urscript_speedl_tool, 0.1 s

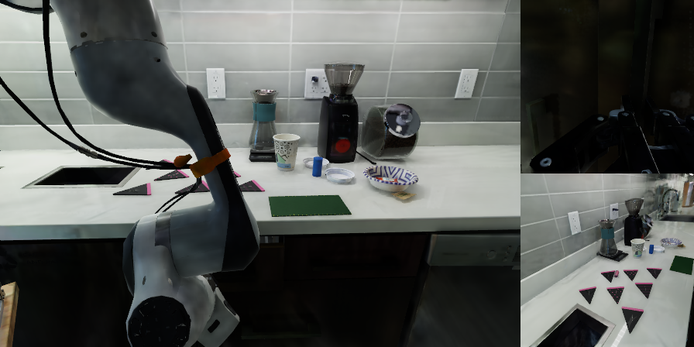R -121 469 504, -3 57 82, -3 -82 57, 17. Camera 351, 0 38 93, 100 0 0

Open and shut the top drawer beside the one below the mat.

speedl(in_tool([0.002, 0.014, 0.020, 0.00, 0.00, 0.00]), a=5)
rq_move(255)
